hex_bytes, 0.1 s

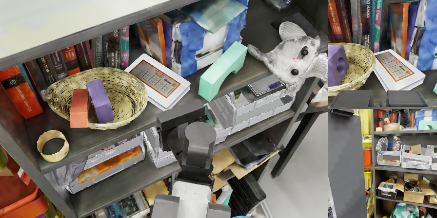R -3 727 421, -39 20 90, 92 1 40, 0. Camera 1134, 0 85 53, 100 0 0

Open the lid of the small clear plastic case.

8027F8826800800800FFF
